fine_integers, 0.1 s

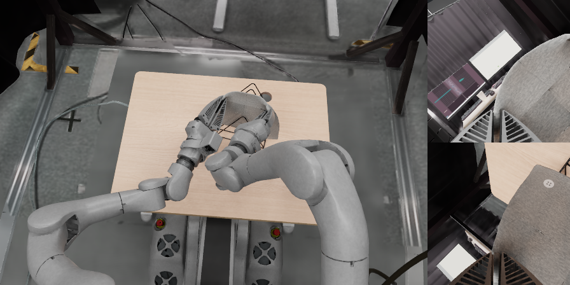R 652 -135 257, 81 -40 -43, 4 77 -64, 8. L 685 21 258, 93 -36 0, -27 -69 -68, 8. Camera 10 12 1300, 45 2 -89, 7 -100 2
65197,-13473,25655,-3419,20727,-7774,784,68470,2144,25826,-17444,10857,-20199,774

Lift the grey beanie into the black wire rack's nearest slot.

64663,-13231,22657,-3298,19883,-8017,0,67994,2175,22578,-16573,10481,-20854,0
